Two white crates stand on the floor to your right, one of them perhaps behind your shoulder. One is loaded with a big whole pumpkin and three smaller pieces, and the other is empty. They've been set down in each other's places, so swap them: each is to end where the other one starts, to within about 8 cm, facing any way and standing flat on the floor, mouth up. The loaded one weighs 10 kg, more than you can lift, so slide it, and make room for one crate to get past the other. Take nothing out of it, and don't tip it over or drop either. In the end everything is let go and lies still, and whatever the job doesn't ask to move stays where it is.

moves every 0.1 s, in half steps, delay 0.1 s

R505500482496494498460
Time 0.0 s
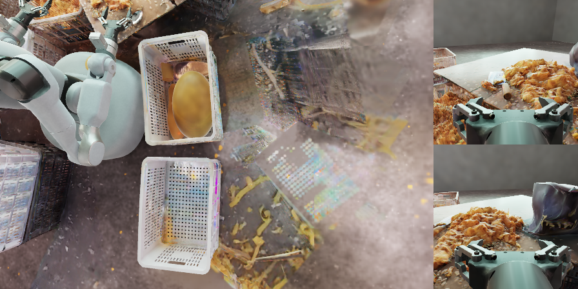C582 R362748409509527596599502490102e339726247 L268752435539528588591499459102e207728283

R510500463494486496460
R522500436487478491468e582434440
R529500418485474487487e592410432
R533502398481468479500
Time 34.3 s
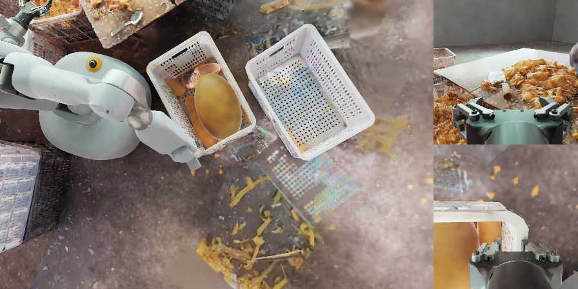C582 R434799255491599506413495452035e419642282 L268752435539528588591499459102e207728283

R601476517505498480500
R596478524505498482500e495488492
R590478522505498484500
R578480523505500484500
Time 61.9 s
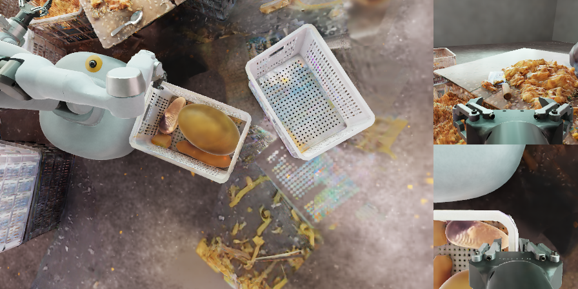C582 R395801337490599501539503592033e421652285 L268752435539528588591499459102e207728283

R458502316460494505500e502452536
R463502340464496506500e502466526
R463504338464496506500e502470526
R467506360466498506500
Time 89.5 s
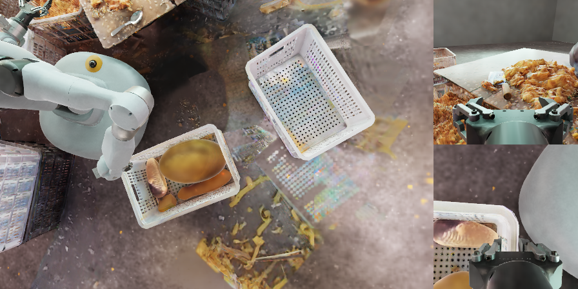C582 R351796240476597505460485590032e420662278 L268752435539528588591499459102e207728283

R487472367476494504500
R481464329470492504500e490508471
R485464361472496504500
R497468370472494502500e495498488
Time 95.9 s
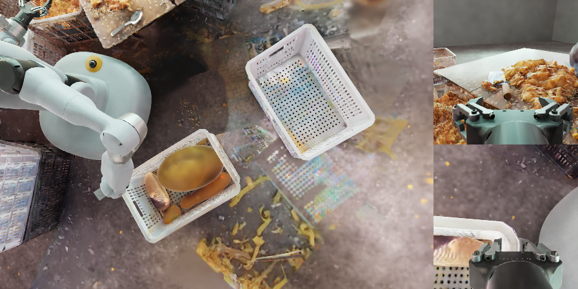C582 R340801215465593497446482582032e412665261 L268752435539528588591499459102e207728283

R506502498
R506502498
R506502498
R517522509495506484500
R529540518492512470500
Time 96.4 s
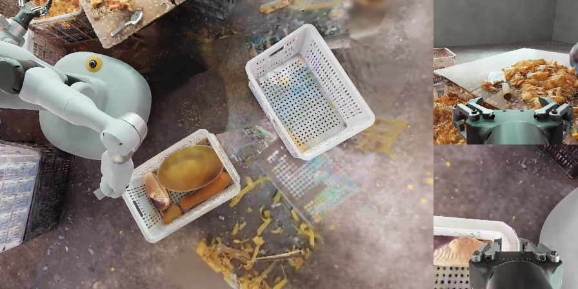C582 R340801215467594495447486583032e412665260 L268752435539528588591499459102e207728283

R532526504492508476500
R529504488495502488500
R528492472494498494500
R533490458492496495500
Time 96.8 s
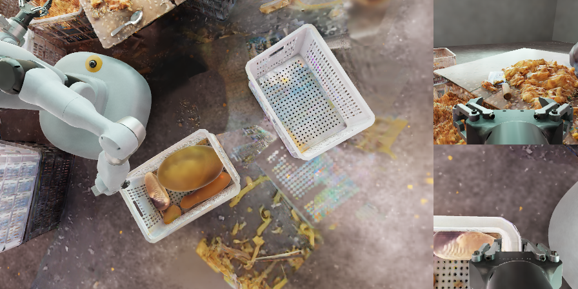C582 R343804216476597494449493586032e411666258 L268752435539528588591499459102e207728283

R539492447487494493500e500486496
R542494437485494491500e497486492
R542496433485494491500
R540496431487494493500
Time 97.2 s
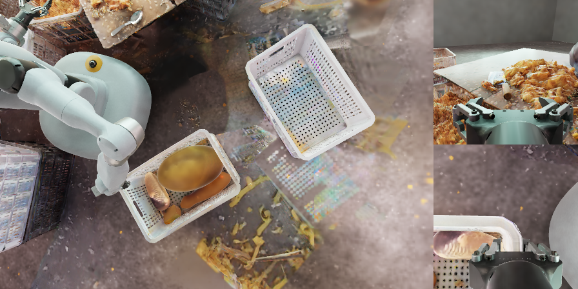C582 R343804215476597493449493586035e410665257 L268752435539528588591499459102e207728283

R545494421486492493500
R543490419486490493500
R552490400483488491500e493490490
R548486405483490491500
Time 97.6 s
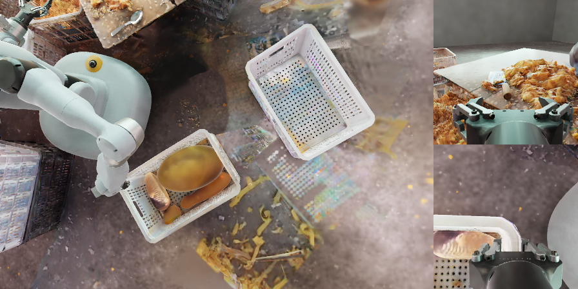C582 R342803215475597495448491585034e410664257 L268752435539528588591499459102e207728283

R555488386481488489500e491486485
R551488388481488491500e489486483
R567492367477486487500e487484479
R556486384479490487500e491488487
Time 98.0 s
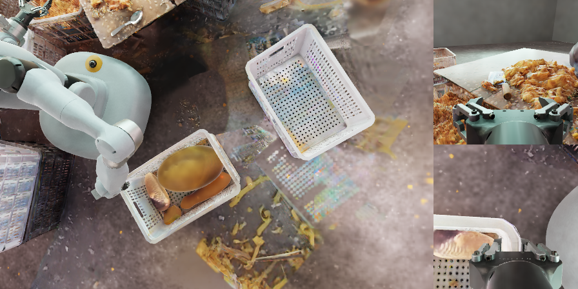C582 R340802217474596497447488584033e409664256 L268752435539528588591499459102e207728283

R573490355475486486500e484484477
R556484380479490489500
R571484369475490486500e495488492
R559484386477490487500e495488492
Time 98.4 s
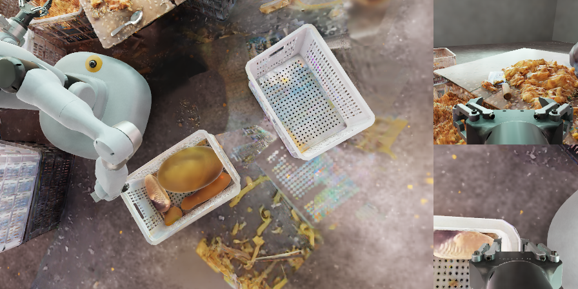C582 R342802212475597496445489583033e408664255 L268752435539528588591499459102e207728283

R568482375475488488500e496490494
R563484386479490489500
R583482364477486485500e498488496
R567482391481488487500e498488496
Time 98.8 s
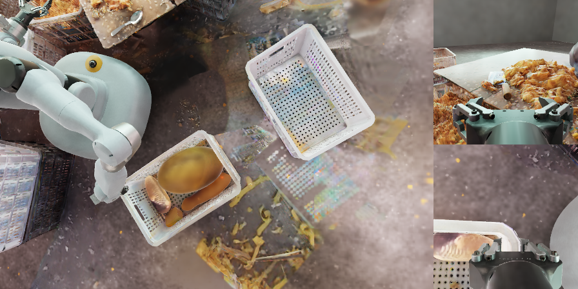C582 R341802208474596495444490582033e408663254 L268752435539528588591499459102e207728283

R569480389481486487500
R593478364477484485500e500486500
R573476389481488487500
R594480372477484485500e502486502
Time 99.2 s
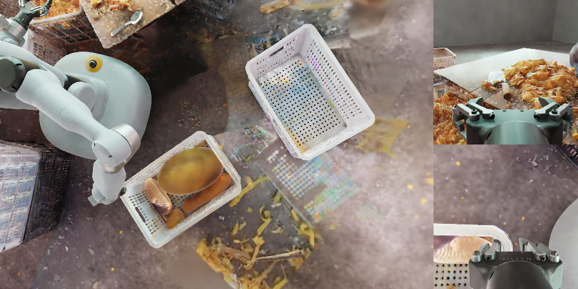C582 R341800205474596494442490581032e407663253 L268752435539528588591499459102e207728283

R571482395481486489500
R596478373479484485500e500486500
R573480397483486487500
R598474373479484485500e502484502
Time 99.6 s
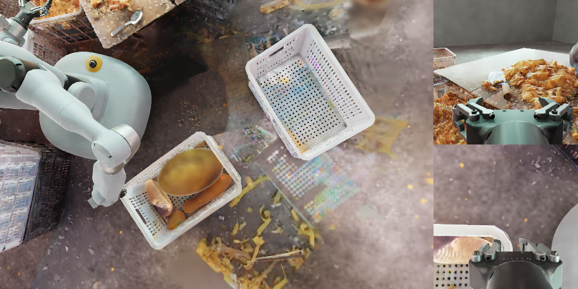C582 R341800203474596493441490580032e407663253 L268752435539528588591499459102e207728283

R585476384481486487500e500484498
R579482393483484487500e498492496
R583484390483484487500
R609478366481480483500e500486498
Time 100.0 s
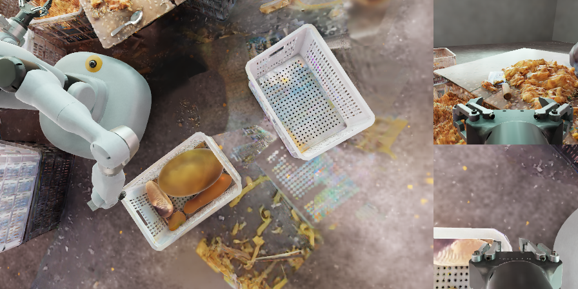C582 R341799200473596493440489579032e406663252 L268752435539528588591499459102e207728283

R593480386481484483500e500488500
R608476371479482481500e500484500
R500500500500500500500
R500500500500500500500
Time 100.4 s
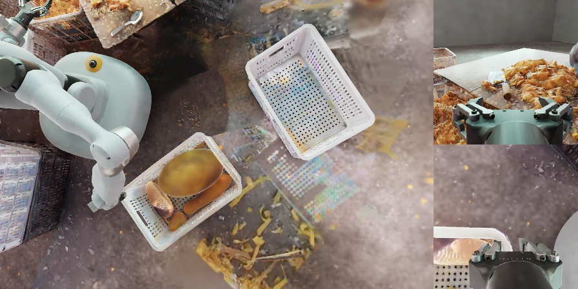C582 R339799202472596493440488579032e406663252 L268752435539528588591499459102e207728283

R496500504
R491502515
R495502510
R495502510
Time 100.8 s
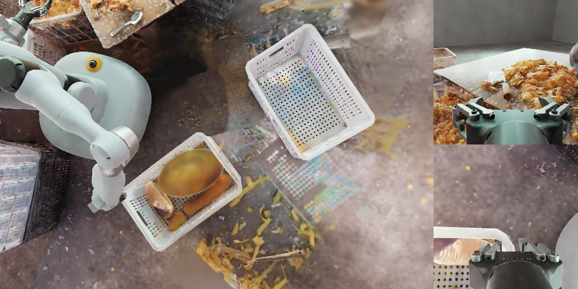C582 R340799201473596493440489579031e406663251 L268752435539528588591499459102e207728283

R512514525510504495500
R529524540517506491500
R545528543521506485500
R551530547521504485500
R539514517511502489500
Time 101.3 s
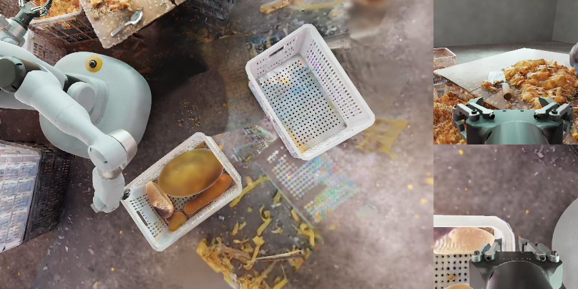C582 R346803207480598504442485580031e404663249 L268752435539528588591499459102e207728283

R532502494501500492500e491484489
R524492472494498494500e493480492
R524488468494498494500
R529490458492498495500
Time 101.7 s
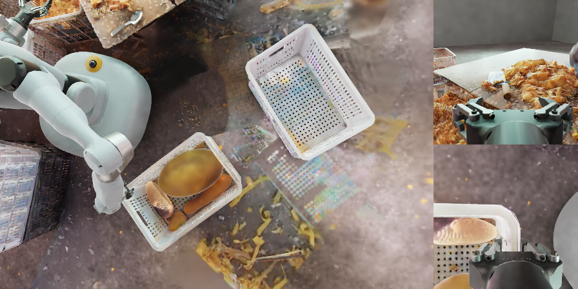C582 R349802207483598506442485580032e403661247 L268752435539528588591499459102e207728283

R535492450489498493500
R534496446489496493500
R534496444489496493500
R534496438488494495500
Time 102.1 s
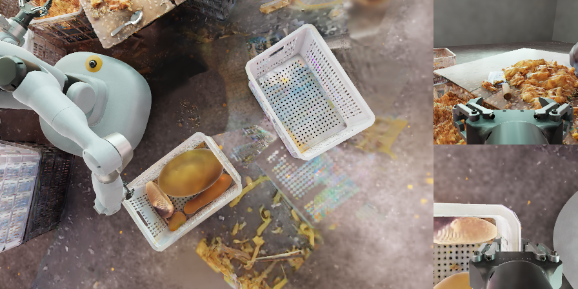C582 R349802206483598507442484580035e402661247 L268752435539528588591499459102e207728283

R536494431487494493500
R537490425486494493500e491490491
R539486417486492493500
R538482411484492493500
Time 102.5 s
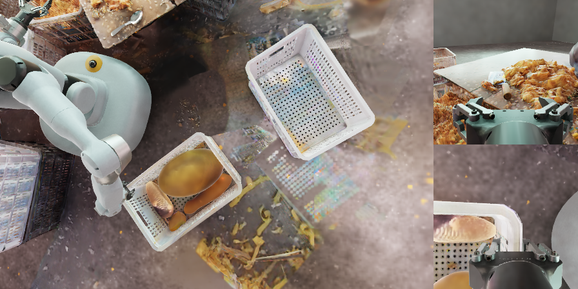C582 R349802206482598508440482578037e401660245 L268752435539528588591499459102e207728283

R538480409484492493500
R545476397483490491500
R543478397483490491500
R547480399483490491500e491490491
